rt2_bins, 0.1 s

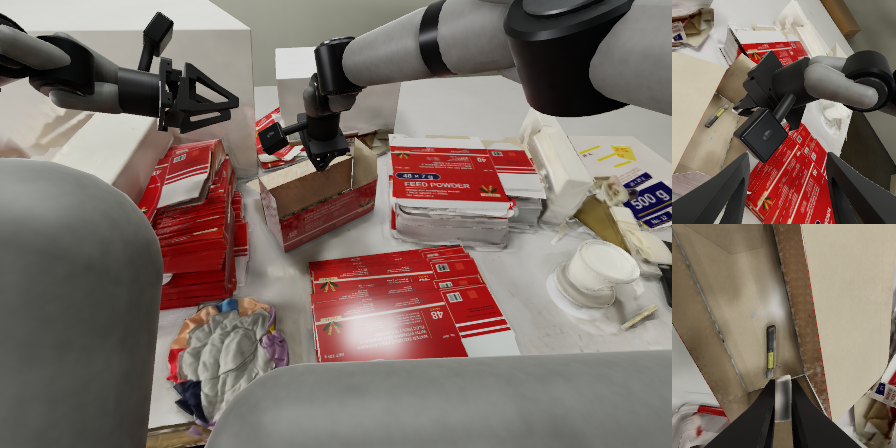R 595 65 143, 19 7 -98, 93 30 20, 10. L 533 202 297, 31 -88 -35, -56 -47 68, 49. Base. Camera 59 61 543, 68 -4 -73, -4 -100 1

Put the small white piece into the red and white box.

0 126 133 123 128 129 131 255 128 128 128 128 128 128 115 128 128 128
